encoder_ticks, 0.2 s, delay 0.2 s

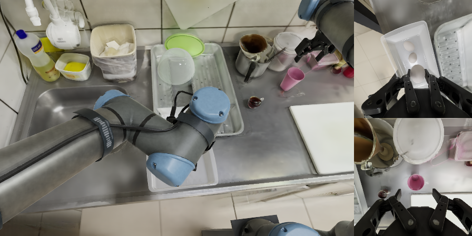R joints -106 -119 -76 -75 90 -17, 619 -622 297, 0 0 -100, 0 -100 0, 87. L joints -130 -95 -116 -60 90 -114, 273 -102 250, 0 1 -100, 95 -30 0, 42. Camera 72 0 871, 48 -10 -87, -10 -99 6
839,696,1180,1195,3076,1855,87,564,972,728,1368,3075,753,42

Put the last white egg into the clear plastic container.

839,696,1180,1195,3076,1855,87,532,943,758,1367,3075,692,40
